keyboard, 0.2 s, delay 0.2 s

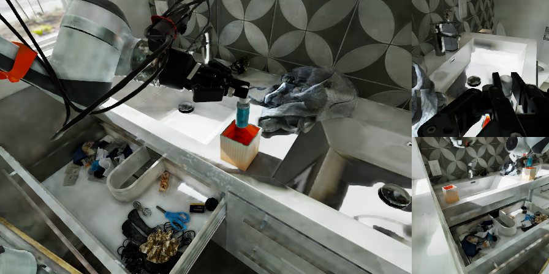R 60 244 376, 94 20 -27, -27 0 -96, 15. Camera 444, -4 71 71, 100 5 0

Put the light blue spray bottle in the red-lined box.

> f20 x15
